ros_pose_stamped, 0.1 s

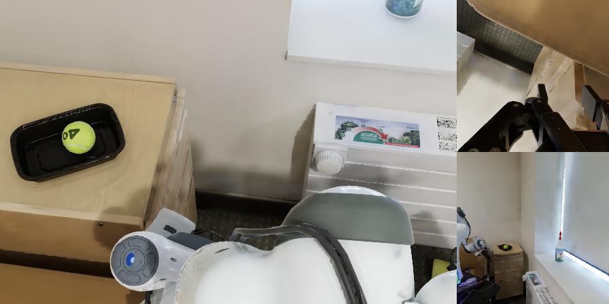R 547 255 -61, 31 -28 -91, 39 91 -15, 44. Camera 80 453 978, 48 -35 -80, -59 -81 0
pose: {position: {x: 0.5468, y: 0.2547, z: -0.0607}, orientation: {x: 0.181, y: 0.960, z: -0.113, w: 0.184}}
gripper: {position: 0.0443}

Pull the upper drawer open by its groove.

pose: {position: {x: 0.5883, y: 0.2607, z: -0.0759}, orientation: {x: 0.191, y: 0.953, z: -0.124, w: 0.197}}
gripper: {position: 0.0445}
